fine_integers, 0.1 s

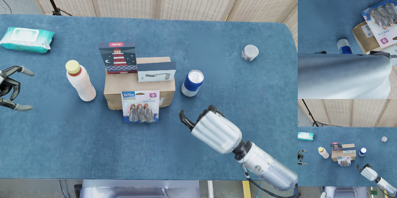R 335 -159 185, 57 11 -82, 22 93 28, 95, tips -15 79 127, -23 162 129, -26 82 77, -42 82 68, -57 81 56. L 400 340 186, 18 -82 -53, 98 9 19, 88, tips 9 77 129, 23 154 139, 34 77 102, 40 80 69, 56 80 59. Camera 148 7 758, 38 -3 -92, 2 -100 4
33494,-15935,18460,3948,25199,2811,9461,-1543,7927,12677,-2313,16179,12944,-2634,8206,7735,-4185,8203,6832,-5669,8092,5617,39953,33952,18565,15670,15554,-6479,8795,945,7686,12949,2286,15407,13889,3356,7727,10195,3975,8023,6919,5555,8033,5869

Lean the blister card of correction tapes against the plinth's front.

33504,-16647,18860,4224,25229,2928,10078,-1539,7947,12666,-2315,16158,12951,-2630,8207,7725,-4185,8203,6831,-5668,8093,5614,39954,33939,18542,15682,15562,-6495,9227,940,7770,12907,2288,15390,13892,3356,7727,10195,3975,8023,6919,5554,8033,5867
